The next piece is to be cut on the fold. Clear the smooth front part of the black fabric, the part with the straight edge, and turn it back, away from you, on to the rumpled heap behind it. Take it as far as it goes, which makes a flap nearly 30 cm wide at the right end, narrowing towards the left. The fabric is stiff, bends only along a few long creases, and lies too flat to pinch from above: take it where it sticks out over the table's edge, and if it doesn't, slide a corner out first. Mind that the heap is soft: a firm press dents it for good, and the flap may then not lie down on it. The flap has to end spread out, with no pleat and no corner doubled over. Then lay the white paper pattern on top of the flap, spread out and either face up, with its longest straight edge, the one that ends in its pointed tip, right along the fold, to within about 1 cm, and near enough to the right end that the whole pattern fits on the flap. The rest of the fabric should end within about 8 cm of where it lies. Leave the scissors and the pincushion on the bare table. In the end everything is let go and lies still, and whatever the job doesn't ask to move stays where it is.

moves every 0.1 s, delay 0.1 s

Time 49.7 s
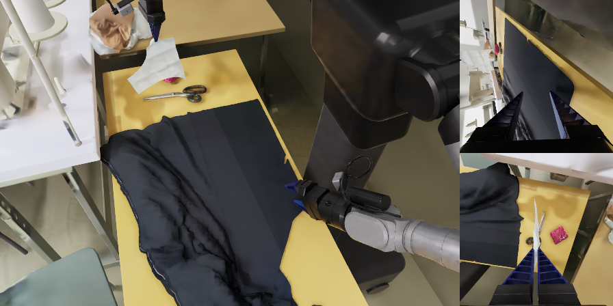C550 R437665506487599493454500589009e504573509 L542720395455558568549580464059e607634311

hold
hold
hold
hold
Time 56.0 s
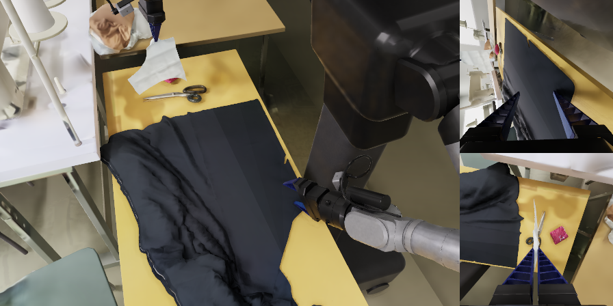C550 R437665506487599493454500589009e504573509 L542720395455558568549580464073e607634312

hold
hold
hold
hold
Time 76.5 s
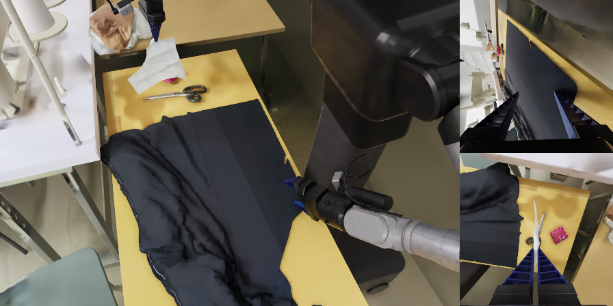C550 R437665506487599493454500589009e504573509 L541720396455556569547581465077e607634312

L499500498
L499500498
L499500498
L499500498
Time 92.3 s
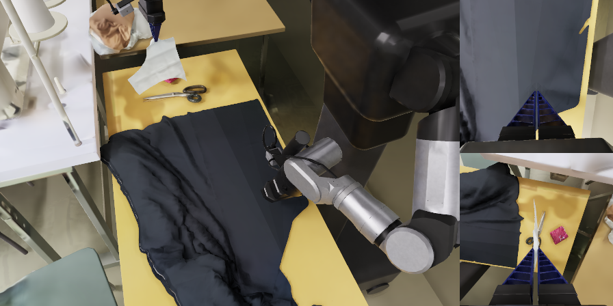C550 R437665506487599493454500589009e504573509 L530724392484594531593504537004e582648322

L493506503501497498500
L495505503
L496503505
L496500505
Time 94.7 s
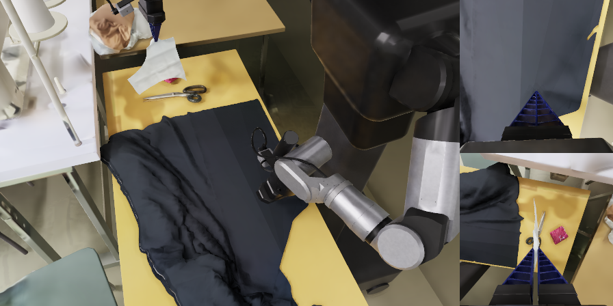C550 R437665506487599493454500589009e504573509 L528725392486594531591500541000e579649324

hold
hold
hold
hold
hold
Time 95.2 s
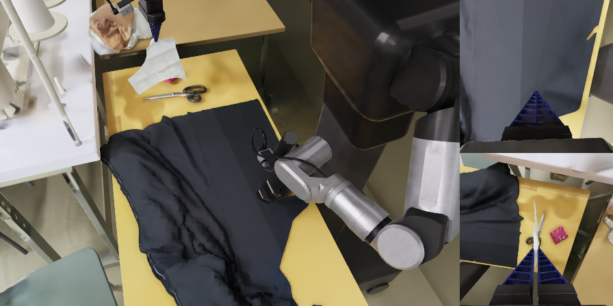C550 R437665506487599493454500589009e504573509 L528725392486594531591500541000e579649324

hold
hold
hold
hold
hold
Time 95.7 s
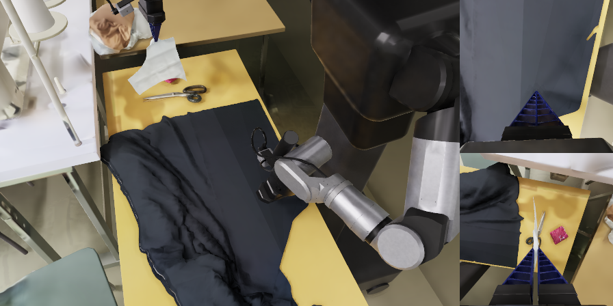C550 R437665506487599493454500589009e504573509 L528725392486594531591500541000e579649324

hold
hold
hold
hold
hold
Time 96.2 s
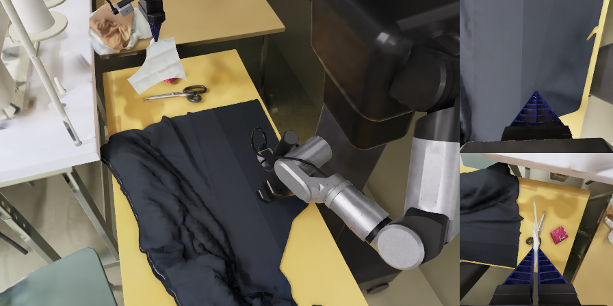C550 R437665506487599493454500589009e504573509 L528725392486594531591500541000e579649324

hold
hold
hold
hold
hold
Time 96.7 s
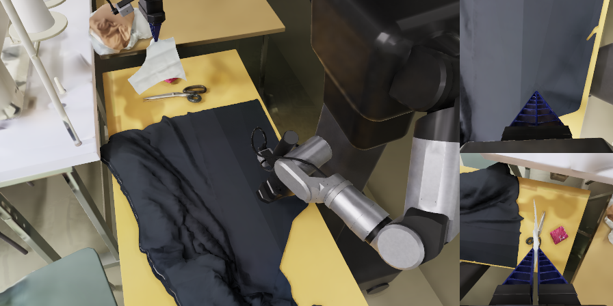C550 R437665506487599493454500589009e504573509 L528725392486594531591500541000e579649324

hold
hold
hold
hold
hold
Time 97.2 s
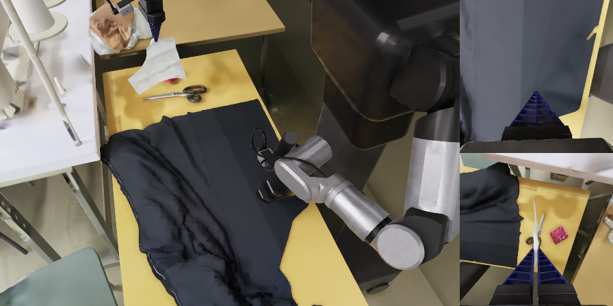C550 R437665506487599493454500589009e504573509 L528725392486594531591500541000e579649324

hold
hold
hold
hold
hold
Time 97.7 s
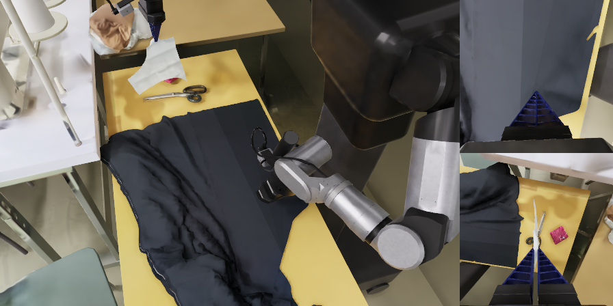C550 R437665506487599493454500589009e504573509 L528725392486594531591500541000e579649324

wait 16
L501501500
L502502501
L502502501
L503502501
L502501501
L502501501
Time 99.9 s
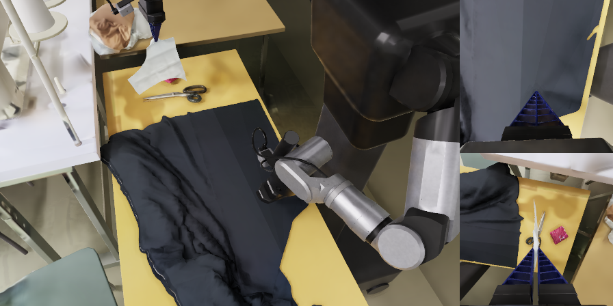C550 R437665506487599493454500589009e504573509 L528725392486594531591500541000e579649324

hold
hold
hold
hold
hold
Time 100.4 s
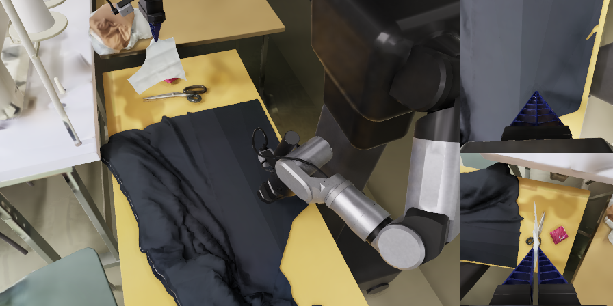C550 R437665506487599493454500589009e504573509 L529725393486594531591500541000e579649324

hold
hold
hold
hold
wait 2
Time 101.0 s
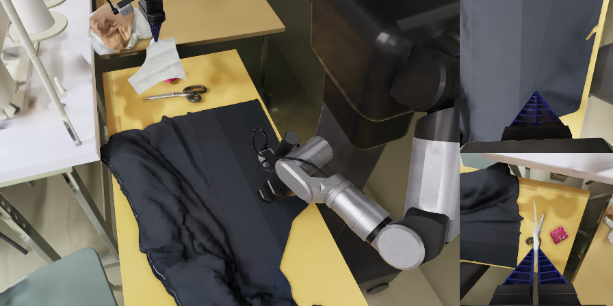C550 R437665506487599493454500589009e504573509 L529725393486594531591500541000e579649324

hold
hold
hold
hold
hold
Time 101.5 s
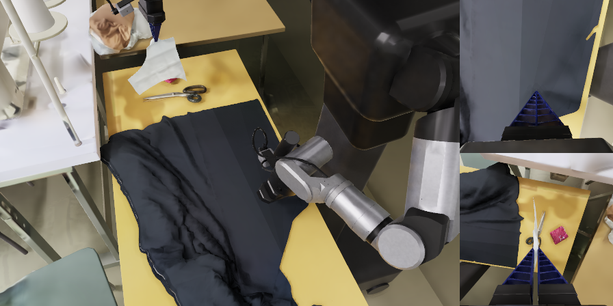C550 R437665506487599493454500589009e504573509 L529725393486594531591500541000e579649324

hold
hold
hold
hold
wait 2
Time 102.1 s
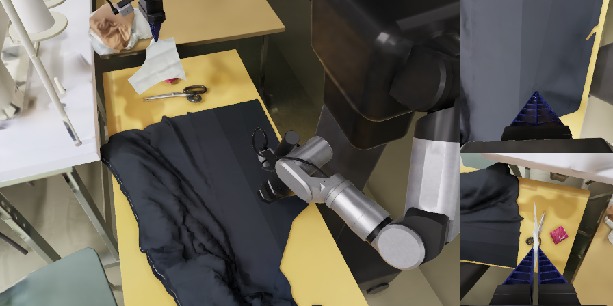C550 R437665506487599493454500589009e504573509 L529725393486594531591500541000e579649324

hold
hold
hold
hold
hold
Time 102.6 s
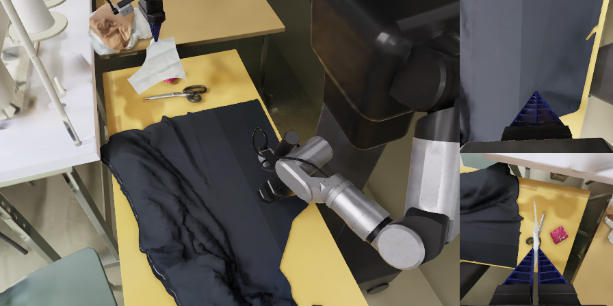C550 R437665506487599493454500589009e504573509 L529725393486594531591500541000e580649324

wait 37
L500502500
L501504500
L501505500
L501504500
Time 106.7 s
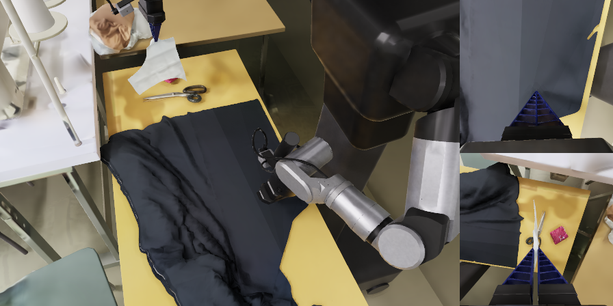C550 R437665506487599493454500589009e504573509 L529726393486594531591500542000e580650324

L501503500
L502503501
L501502501
hold
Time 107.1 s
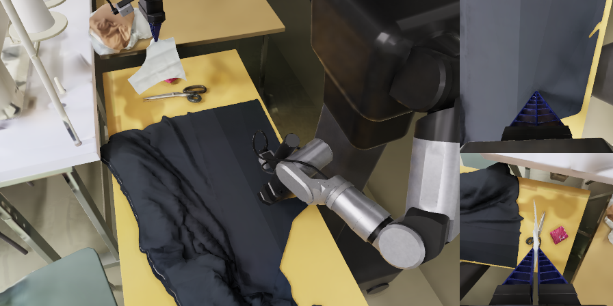C550 R437665506487599493454500589009e504573509 L529727393486594531591500542000e580650324

hold
hold
L502500501
L504501501
L504500501
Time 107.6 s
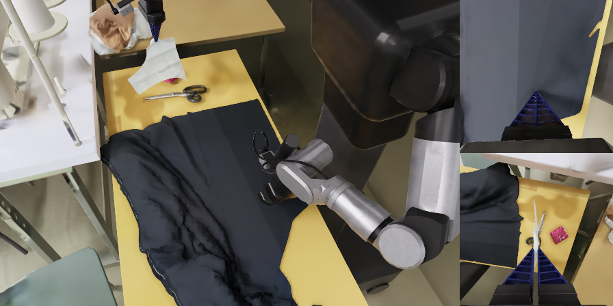C550 R437665506487599493454500589009e504573509 L530728393486594531591500541000e580650325

hold
hold
hold
L502501500
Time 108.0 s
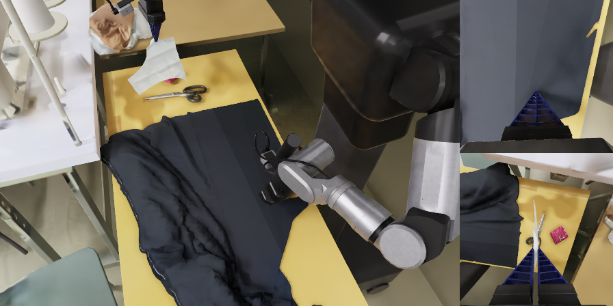C550 R437665506487599493454500589009e504573509 L530728393486594531591500541000e581650325

L504501500
L503501501
hold
hold
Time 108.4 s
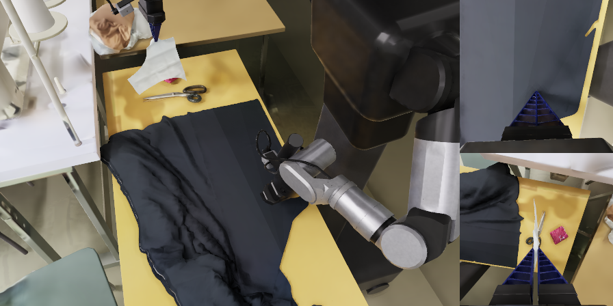C550 R437665506487599493454500589009e504573509 L531728393486594531591500541000e582650325

hold
L502500500
L504501501
L503501501
L502501500
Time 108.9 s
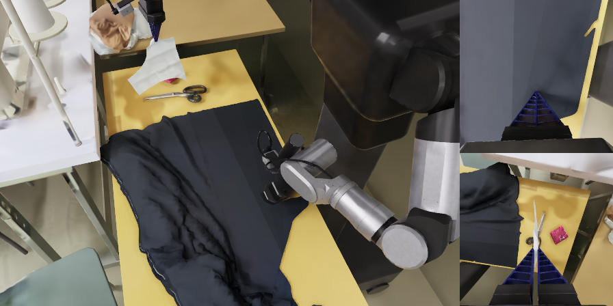C550 R437665506487599493454500589009e504573509 L532728394485594531591501541000e582650325

hold
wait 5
L503501500
L505501501
L505501501
